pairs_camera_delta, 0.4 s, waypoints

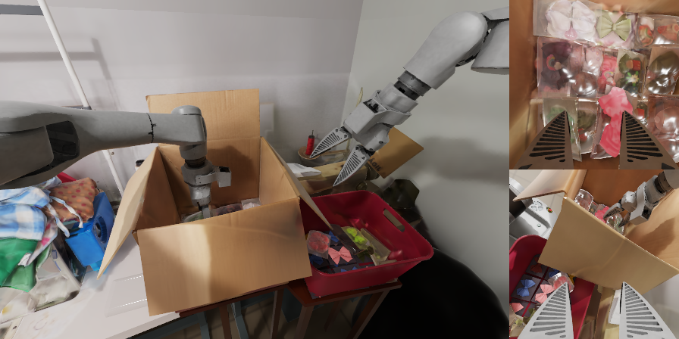R 195 -4 562, -43 63 65, -50 -76 41, 88. L -161 183 714, 2 85 53, 31 50 -81, 92. Base. Camera 661, 1 -84 -54

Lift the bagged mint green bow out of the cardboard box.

R: position x=-46 y=-80 z=-70 rotation rx=+0.4 ry=+2.0 rz=+8.3 grip=+10 | L: position x=-11 y=-36 z=+43 rotation rx=+2.3 ry=-4.2 rz=-0.1 grip=-11 | base forward=+0 left=+0 turn_left=+0.0
